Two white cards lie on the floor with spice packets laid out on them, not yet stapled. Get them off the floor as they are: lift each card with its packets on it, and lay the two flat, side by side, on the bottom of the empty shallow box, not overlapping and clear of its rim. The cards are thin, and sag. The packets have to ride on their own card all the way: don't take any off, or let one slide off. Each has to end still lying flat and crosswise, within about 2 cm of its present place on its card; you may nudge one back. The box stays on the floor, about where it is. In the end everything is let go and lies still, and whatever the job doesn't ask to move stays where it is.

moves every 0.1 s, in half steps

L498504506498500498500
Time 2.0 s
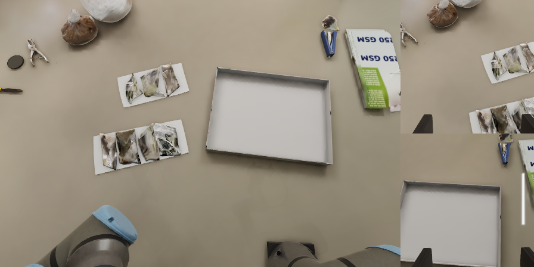C574 R585570287501588548600502495088 L403569293501587549600500498088

L493518522494498496500
L487540545489494491500
L486566569483490489500
L488592589477488487500
L500618604471486486500
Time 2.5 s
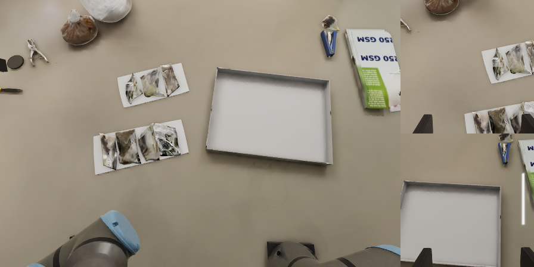C574 R585570287501588548600502495088 L401583306506592538600492505088

L513644613469486490500
L533666616466484494500
L549682609466484498500
L564688596466484500500
L573686579470486504500
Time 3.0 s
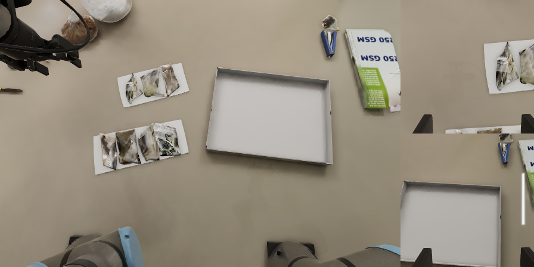C574 R585570287501588548600502495088 L410622330506599513598492519088

L576674561476488507500
L570654542479490509500
L557620526486494507500
L535576514490496505500
L518532505
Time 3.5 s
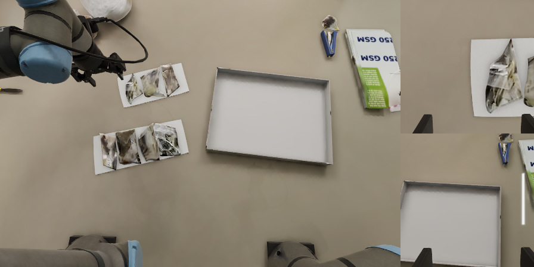C574 R585570287501588548600502495088 L423650337500600500597500526088

L504508502
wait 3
R496500506
R482502525496498500500
R461506554492494502500
R437512584488492501500
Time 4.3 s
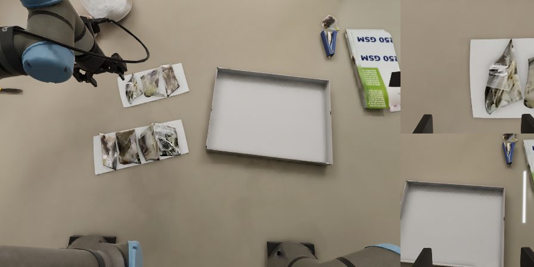C574 R581571293499589545600502497088 L423651337500600499597500526088

R411524607486488501500
R390536625482488499500
R367554638480486499500
R349574645478486499500
R331600646476484499500
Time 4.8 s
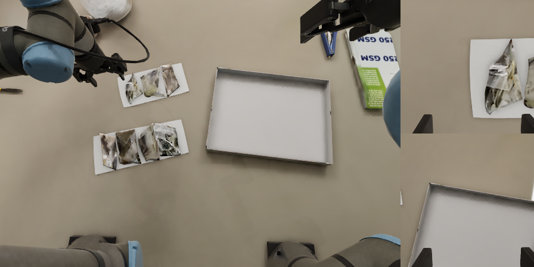C574 R553582322496595531600502507088 L423651337500600499597500526088

R319622639476484499500
R310644627476484497500
R307660608476484497500
R312672589476486495500
R324678567478486495500
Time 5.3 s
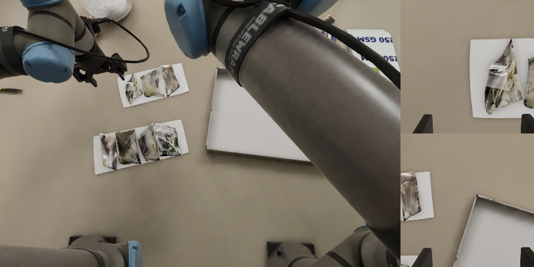C574 R511616348496599512598501519088 L423651337500600499597500526088

R341674546480488495500
R362662530482490495500
R389638517486492495500
R417608509490494495500
R450568503494496498500
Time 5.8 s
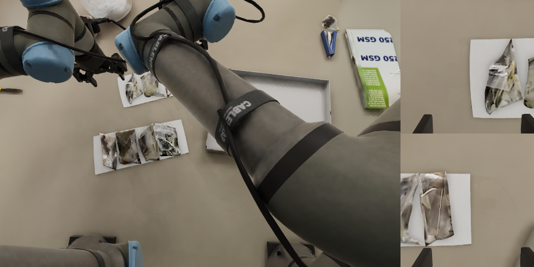C574 R484648354500600501597500526088 L423651337500600499597500526088

R478532501
R494508500
hold
hold
hold
R498512504500500500460 L500510504500500500460
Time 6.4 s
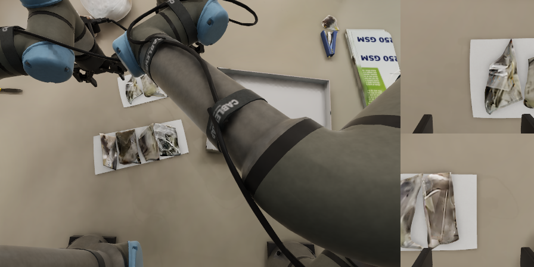C574 R483650354500600500597500526088 L423651337500600499597500526088

R498524508500500500460 L500520506500500500460
R497532510500500500460 L497528510500500500460
R497532510500500500460 L497530510500500500460
R499532512500500500460 L498532508500500500460
R499532512500500500472 L498530508500500500470
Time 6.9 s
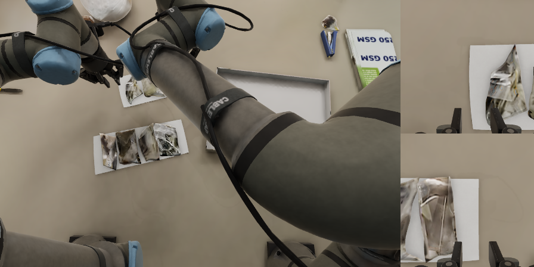C574 R482657356500600500597500526024 L423657340500600499597500526025

R499532510500500500487 L498530506500500500484
R500530508 L498530506
R500530506 L500528504
R502528504 L500526502
R502526504 L500522500
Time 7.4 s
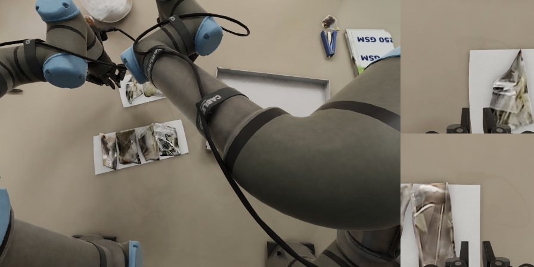C574 R481663357500600500597500526017 L422663341500600500597500526017

R502524502 L500520500
R502522502 L500520498
R502520500 L500520498
R502518500 L500518498
R504516500 L500514500
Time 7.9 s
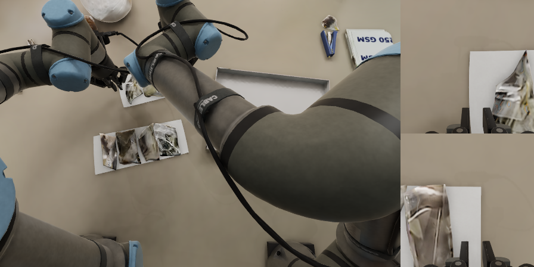C574 R481667357500600500597500526017 L422666341500600500597500526017

R502514500 L500514498
R502514500 L500512498
R502514500 L500512498
R502512498 L500510500
R502510498 L500510498
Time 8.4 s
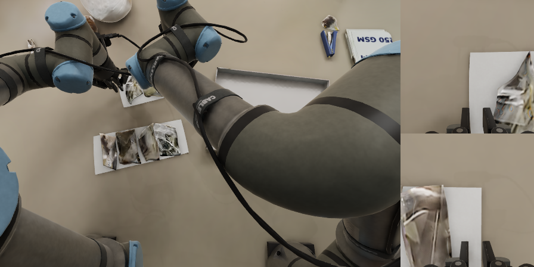C574 R481670357500600500597500526017 L422669341500600500597500526017

R502510500 L500510498
R502510500 L500508498
R502510500 L500508498
R502506500 L500506498
R502508500 L500508498
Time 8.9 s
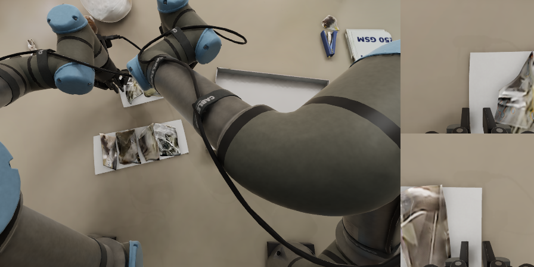C574 R481671357500600500597500526017 L422670341500600500597500526017

R502508500 L500508498
R502508500 L500508498
R502508500 L500506498
R502508500 L500506498
R502508500 L500506498
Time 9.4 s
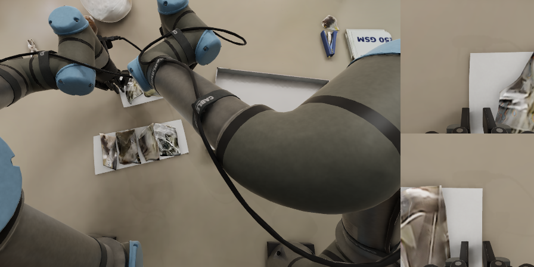C574 R481672357500600500597500526017 L422671341500600500597500526017

R502508500 L500508498
R502508500 L500508498
R502506498 L500506498
R502504498
R502504500
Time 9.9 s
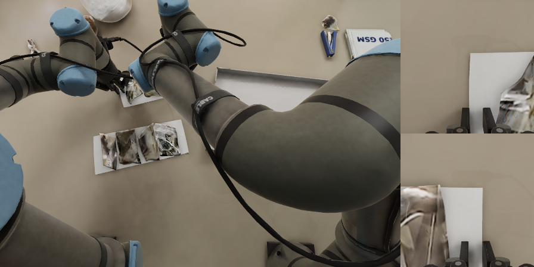C574 R482673357500600500597500526017 L422672341500600500597500526017

hold
hold
R502500500500500500483 L500500500500500500483
R502500500500500500483 L500500500500500500483
R500500500500500500485 L498500500500500500484
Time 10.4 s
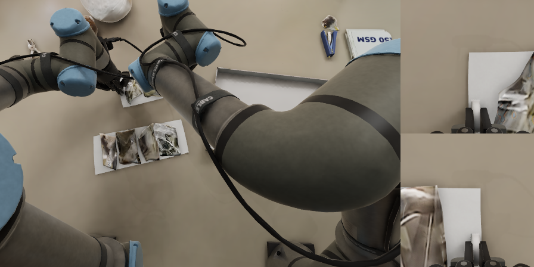C574 R482674357500600500597500526009 L422672341500600499597500526009

R500500500500500500492 L500500500500500500491
R500500500500500500492 L500500500500500500491
R500500500500500500492 L500500500500500500491
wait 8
R502488500 L500488500
R506476500 L502478500
R514470497 L508470500
R520470497 L516470501
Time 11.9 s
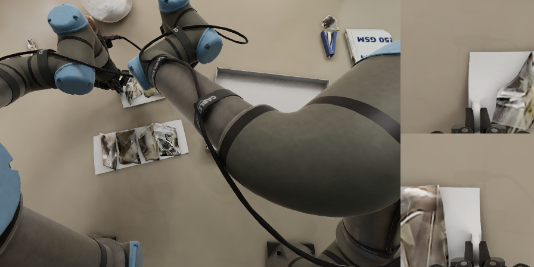C574 R483670357500600500597500526009 L423670341500600499597500526009

R526474496500502500492 L520472501502502500491
R528476496 L522474501
R528478496500504500492 L522476501502504500491
R530480496 L524476501
R530480494500504500492 L524476501500504502491
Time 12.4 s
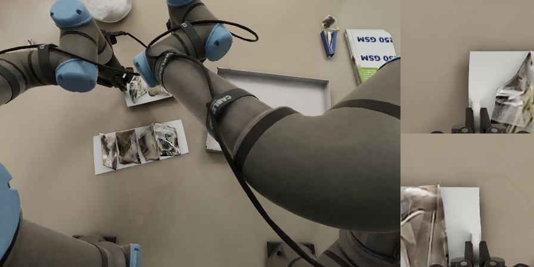C574 R488666356500600500597501524009 L429665340501600500597500524009

R530480494 L524476501
R530478494500504498492 L524478501
R530478496 L524478501500502500491
R530478496500504498492 L524478503
R530480494 L524476501502504500491
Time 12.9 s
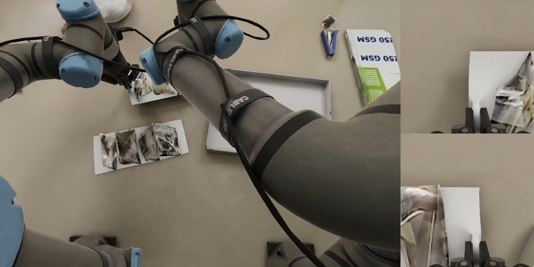C574 R494661354500600499597500522009 L434661340500600499598500522009

R530480494502504500492 L524476501
R530480494 L524476501502504500491
R530480496 L524478501
R530480496500504500492 L524478501
R532480494 L526478502500502500491
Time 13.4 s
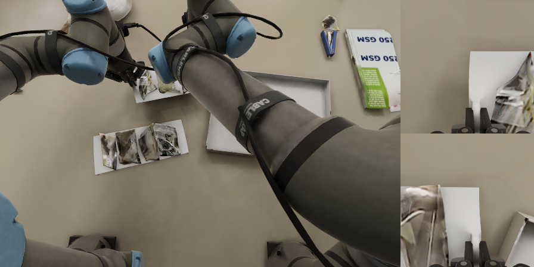C574 R500658353500600500598500521009 L440657340500600499598500520009

R524486495 L518482501
R514492497 L508488502
R504498500 L500494500
R504498500 L498496502
L498496502
L498496502
L498496502
L498496502
L498496502
L498496502
L498496502
L498496502
L498496502
hold
R514498497 L510496501500502502491
R526496496500502500492 L522496499
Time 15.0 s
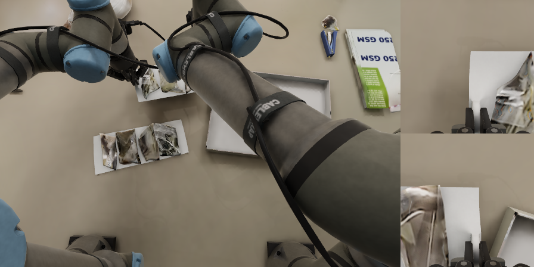C574 R504656352500600500598500519009 L443655340500600499598500519009

R534496494500504500492 L530496500500504502491
R534496494 L530498500
R535496492500504500492 L528498502500504500491
R533496492 L528498500
R532498494500504500492 L528498500500504500491
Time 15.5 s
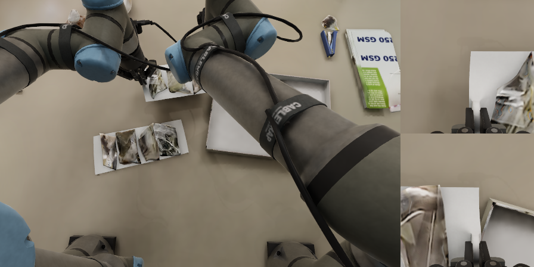C574 R511656351499600500599501517009 L450654340500600499599500516009

R534500494 L530500500
R534498494500504498492 L530500502500504500491
R535498492500504498492 L530500500
R535498492 L530500500500504500491
R537500492500504500492 L530500500
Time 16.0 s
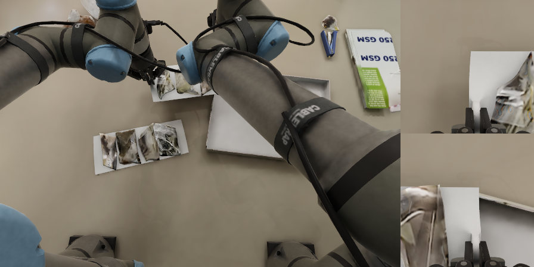C574 R518656349500600500599500514009 L457654340500600500599500514009

R534498494 L530500500500504500491
R534498494500504500492 L530500500
R535498492 L530500500500504500491
R535498492502504500492 L530500500
R535500492 L530500500500504500491
